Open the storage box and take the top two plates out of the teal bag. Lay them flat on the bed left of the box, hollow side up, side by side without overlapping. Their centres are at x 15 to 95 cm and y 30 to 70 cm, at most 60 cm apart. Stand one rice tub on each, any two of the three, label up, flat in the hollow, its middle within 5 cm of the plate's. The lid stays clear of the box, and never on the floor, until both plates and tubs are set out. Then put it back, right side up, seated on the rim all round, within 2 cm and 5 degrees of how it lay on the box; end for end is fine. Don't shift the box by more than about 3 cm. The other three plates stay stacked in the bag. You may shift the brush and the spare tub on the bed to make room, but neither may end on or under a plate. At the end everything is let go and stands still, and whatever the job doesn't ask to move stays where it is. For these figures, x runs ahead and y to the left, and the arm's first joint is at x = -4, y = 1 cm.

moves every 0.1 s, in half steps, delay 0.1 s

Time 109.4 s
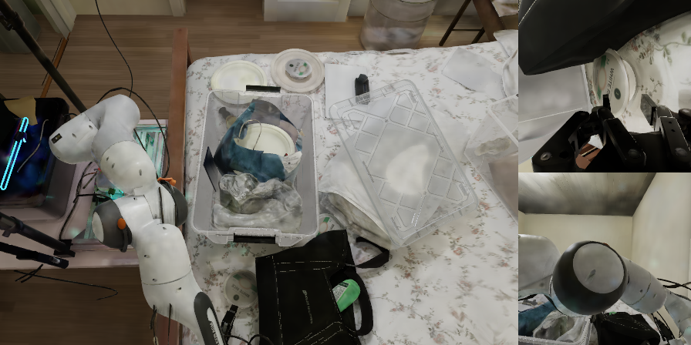C563 R480782270524557578481582446043e431687315

hold
hold
hold
hold
hold
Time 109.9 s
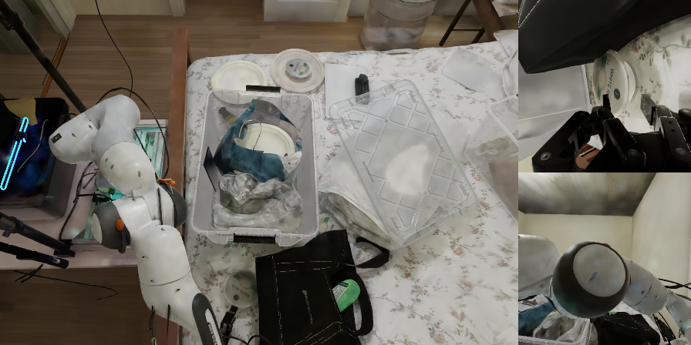C563 R480782269525557578483582446043e431687315

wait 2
R501518516
R505532530
R505534530
R507538534
R509538532
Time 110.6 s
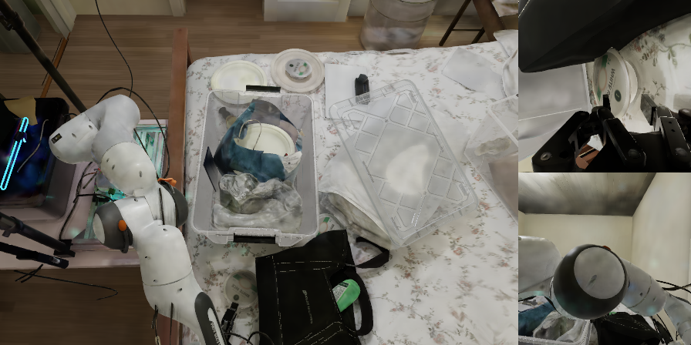C563 R480785273524556580484583447043e432688315

R511534530496504502500
R509528526496504502500
R509524522494504502500
R509518518494506500500
R509516516494506500500
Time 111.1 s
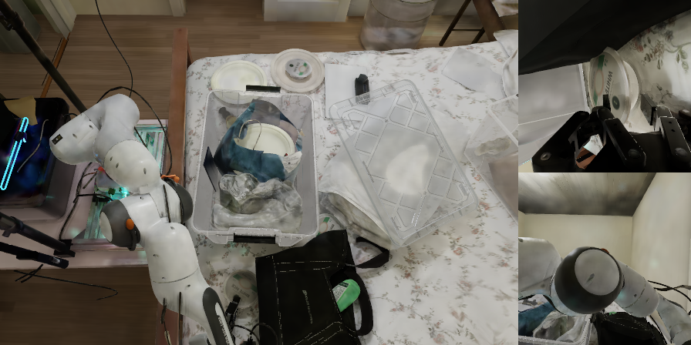C563 R481790278522556580484583447043e434688317

R509514516496506500500
R507512516496506500500
R507512516494506500500
R505512514494506500500
R506512512494506502500
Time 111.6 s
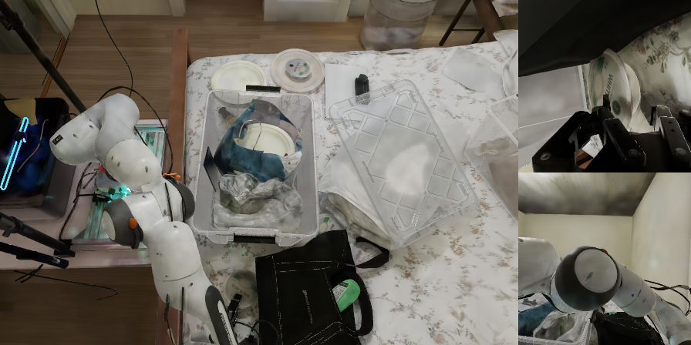C563 R482791280523555580484583447043e435688318

R504512510494506502500
R504512508494506502500
R502512506494506502500
R502512506494506502500
R502512506496506502500
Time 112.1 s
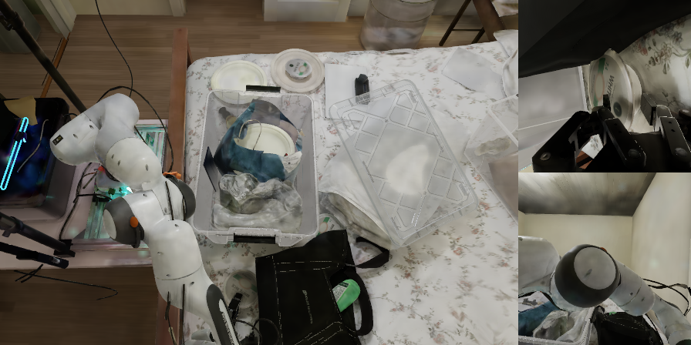C563 R483792280523556580484583446042e436687319

R498510506
R494510506
R492510504
R492510504
R490510504
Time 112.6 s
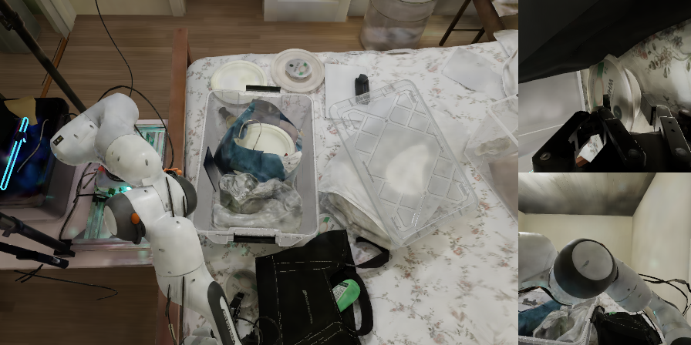C563 R484792280525558578483582445042e437684320

R492510504
R492510504
R492510504
R492508504
R492506504
R492502502
R492504502500498502460
R492502502500498502460
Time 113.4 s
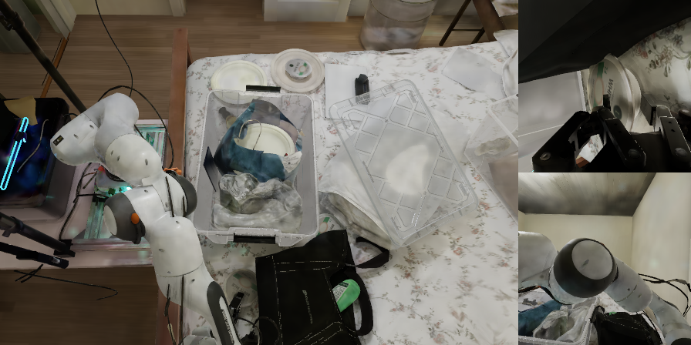C563 R484792281526557578482582445042e437684320

R492502502500498502460
R494496502500496500466
R496496502502496500466
R496496500502496500466
R496496500
R496496500
R496496500
R496496500
R486494503
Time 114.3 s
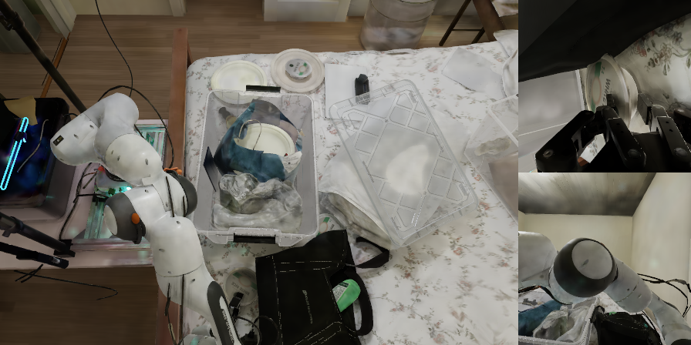C563 R483793281525558578483582445035e437684320

R480492505
R472490507
R466488509
R460486513
R457486514
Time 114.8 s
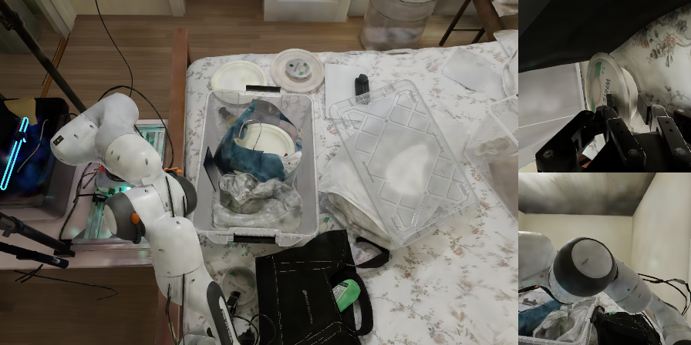C563 R480793282524557579484582445034e437683320

R464476513
R474466511
R486456507
R496446504
R504428502
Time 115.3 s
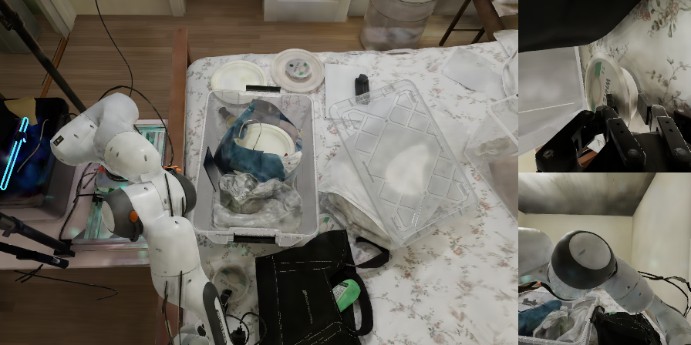C563 R474792283523557579484582446034e437681321

R506414498
R506400498500506498490
R506388498502506498490
R508374504502506500490
R510366510504508500490
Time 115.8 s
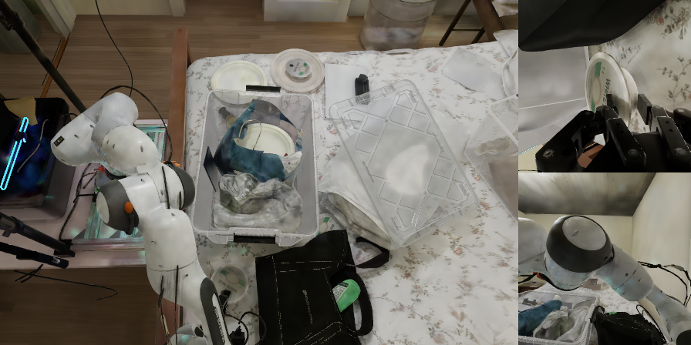C563 R474783282522558578484581444034e437675322

R513346518504508502490
R515330525504508502490
R519318525504508502490
R515358523504510500490
R515356521506510500490
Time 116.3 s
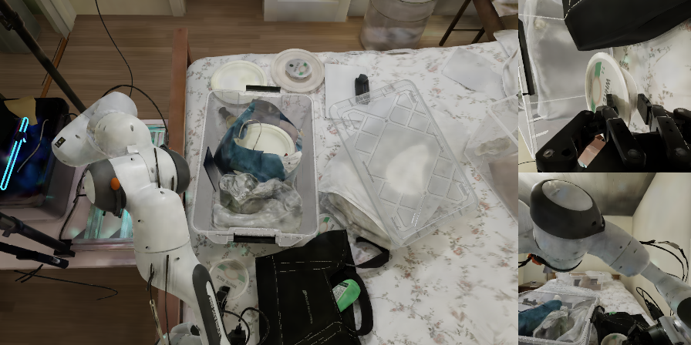C563 R475759282521559578485581443034e436660328

R515354521506510502490
R517338519506510502490
R521324515504508502490
R517360515504508502490
R518358511504508502490
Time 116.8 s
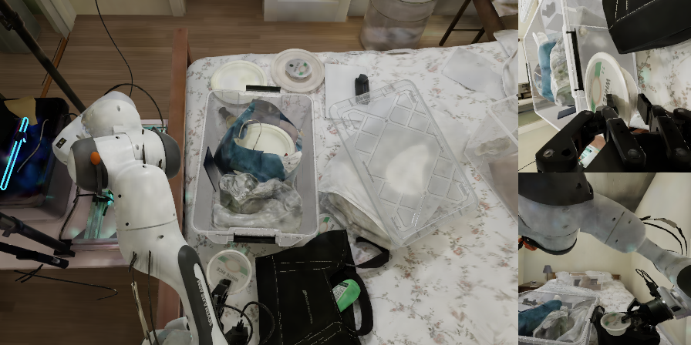C563 R478738283522559578485581443034e433650332

R514376510504508502490
R514384508506506502490
R510414506504506502490
R508440506504506504490
R506460504504506504490
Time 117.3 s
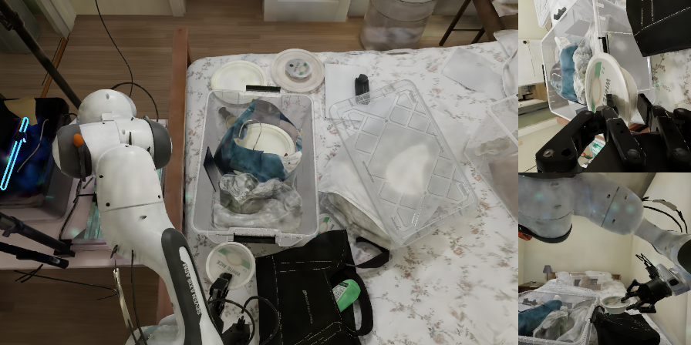C563 R480719284524558578485581443034e429643335

R504470506504504504490
R504472506504504504490
R504470506504504502490
R504474504
R504478502
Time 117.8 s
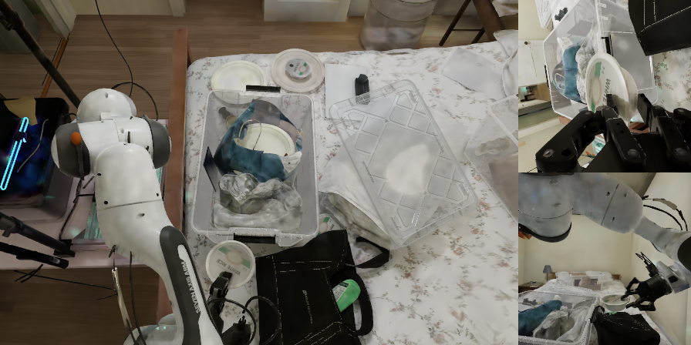C563 R480717284523558578483581444034e428642336

R504484500
R504492500
R504500500
R504504500
R504504500
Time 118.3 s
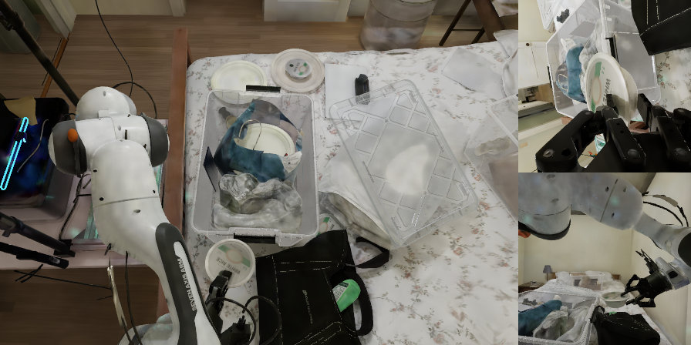C563 R480714284524558578483582445034e427641336

R504504500
R504504500
R502504500
R500506500
R500506500
R500506500
R500504500
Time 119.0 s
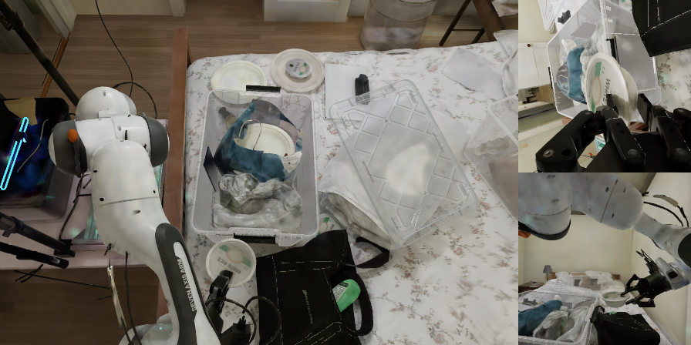C563 R481714284525557578483582445034e428641336

hold
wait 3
R501500528500494500490
R500500558500490500490
R499500578500486500490
R497496594498482500490
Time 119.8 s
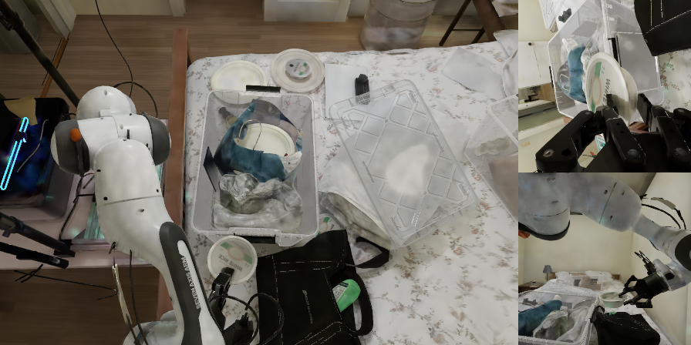C563 R482715288523556579483583446034e428641338

R492496600496480498490
R488496600494480496490
R486496602492480496490
R484498602492480496490
R482498601494480496490
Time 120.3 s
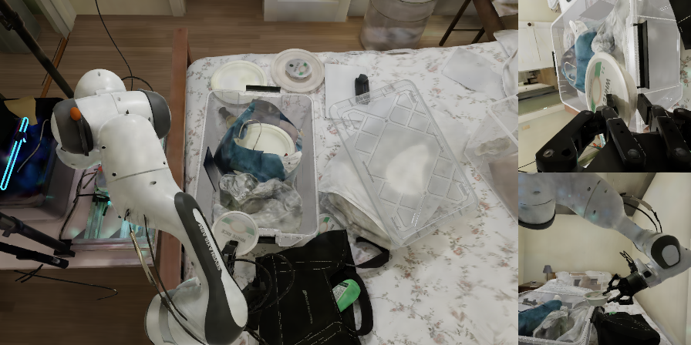C563 R483715304514555582488583446034e429635346

R482498601494480494490
R482498601494480494490
R482500599494480494490
R484498600494480494490
R484498600494478494490
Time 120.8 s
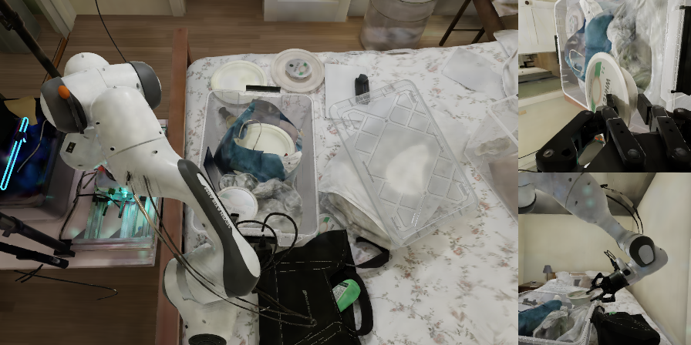C563 R483715324504555583494583445034e424627357

R486498598492478494490
R486500598492478494490
R486500598492478494490
R487498596492480496490
R487498596492480496490
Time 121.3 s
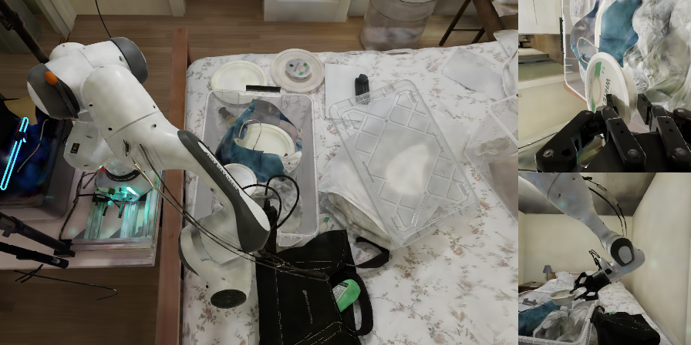C563 R483715342494555583503583445034e418622364

R487498596492482498490
R489498594492482498490
R489498592492482498490
R489498592492482498490
R489498590492482498490
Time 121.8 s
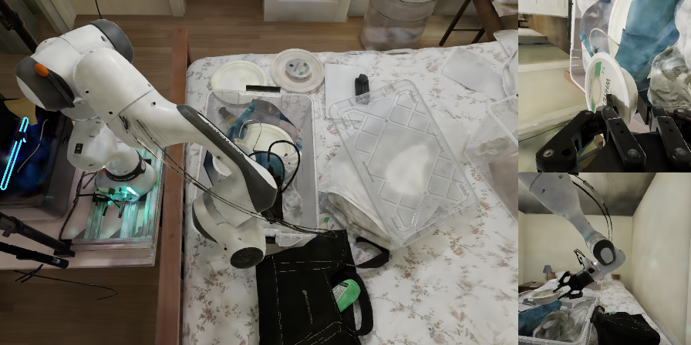C563 R483715361485555582510584446034e413619368

R489500590490482498490
R491500590490480498490
R491500586490482498490
R491500586490482498490
R493500586490482496490
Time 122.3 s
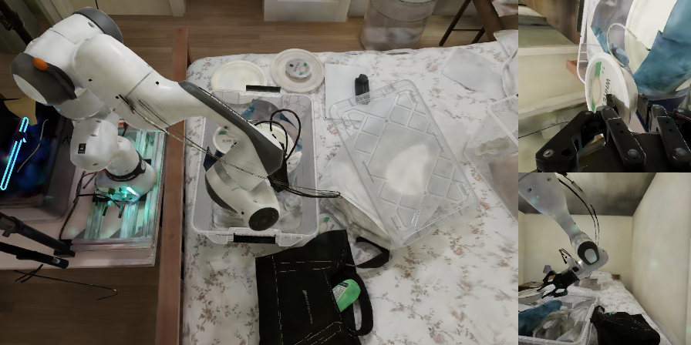C563 R483715379476555580516584448034e409617372

R493500584492482496490
R495500586492482496490
R499500588492482496490
R501500588494484496490
R505498590494484494490
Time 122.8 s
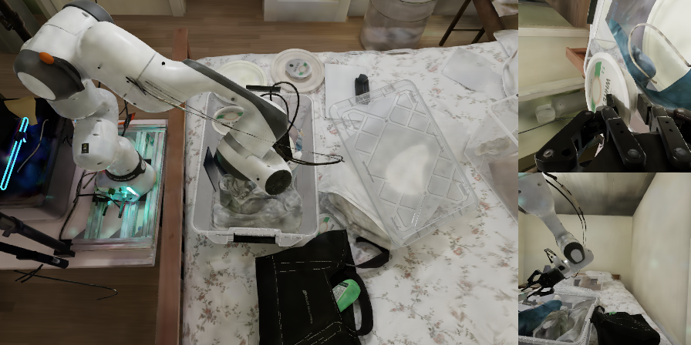C563 R482716397465556575523583449034e408616375

R505498592496486494490
R505498590496486494490
R505500590496486496490
R507502590494484496490
R509502588494484496490
